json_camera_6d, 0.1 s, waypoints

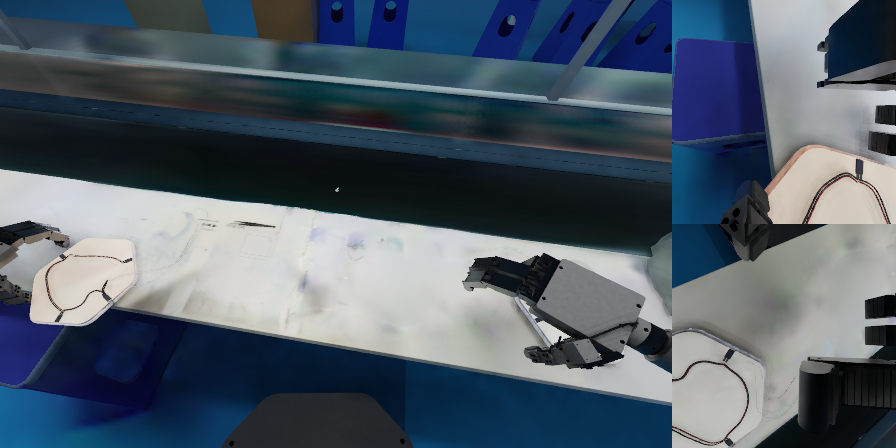R 328 165 498, -8 53 84, 32 82 -48, 121, tips -62 -29 152, -100 -166 147, -76 -186 143, -6 -90 64. L -715 112 633, -8 64 76, -21 -76 62, 124, tips -61 49 146, -92 188 127, -71 216 121, -11 105 32. Camera 623, 1 -56 -83
{"right": {"position": [0.328, 0.165, 0.498], "rotation": [0.945, -0.230, 0.233, 0.317, 0.817, -0.482], "gripper": 0.121, "thumb": [-0.062, -0.029, 0.152], "index": [-0.100, -0.166, 0.147], "middle": [-0.076, -0.186, 0.143], "ring": [-0.006, -0.090, 0.064]}, "left": {"position": [-0.715, 0.112, 0.633], "rotation": [-0.975, 0.111, -0.193, -0.209, -0.758, 0.618], "gripper": 0.124, "thumb": [-0.061, 0.049, 0.146], "index": [-0.092, 0.188, 0.127], "middle": [-0.071, 0.216, 0.121], "ring": [-0.011, 0.105, 0.032]}}

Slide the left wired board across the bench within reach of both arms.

{"right": {"position": [0.328, 0.165, 0.498], "rotation": [0.946, -0.234, 0.225, 0.317, 0.817, -0.481], "gripper": 0.124, "thumb": [-0.062, -0.029, 0.152], "index": [-0.100, -0.166, 0.147], "middle": [-0.076, -0.186, 0.143], "ring": [-0.006, -0.090, 0.064]}, "left": {"position": [-0.683, 0.116, 0.633], "rotation": [-0.974, 0.112, -0.197, -0.213, -0.748, 0.628], "gripper": 0.123, "thumb": [-0.061, 0.049, 0.146], "index": [-0.093, 0.189, 0.127], "middle": [-0.072, 0.216, 0.121], "ring": [-0.011, 0.105, 0.032]}}
